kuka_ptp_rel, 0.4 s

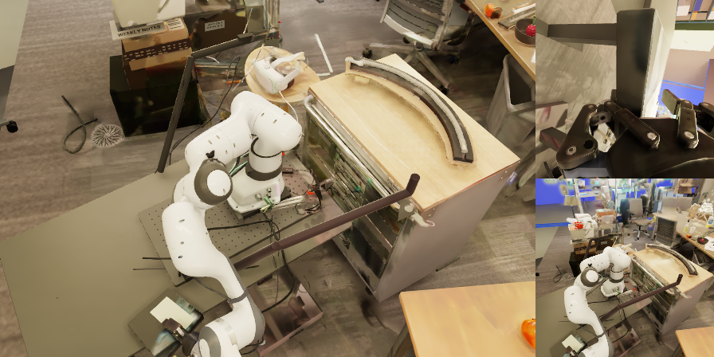R joints 16 -80 -129 -78 -94 69 -117, 304 -506 -148, -81 -31 -49, -44 -22 87, 75. Camera 895 -504 1239, -54 31 -78, 50 87 0

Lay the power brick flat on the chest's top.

PTP_REL {A1 0.07, A2 0.84, A3 0.72, A4 -0.46, A5 0.47, A6 -0.73, A7 0.02}
GRIP(18.0)
